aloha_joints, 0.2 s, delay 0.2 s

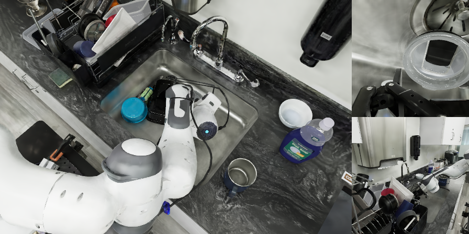R joints -61 91 49 -95 -4 175 -97, 689 -58 -103, 55 53 -65, -69 73 2, 88. Camera 176 -387 899, 34 29 -89, 64 -77 0
[-1.058, 1.591, 0.851, -1.664, -0.067, 3.047, -1.686, 1.00]

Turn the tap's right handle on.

[-1.060, 1.588, 0.860, -1.670, -0.070, 3.081, -1.679, 1.00]
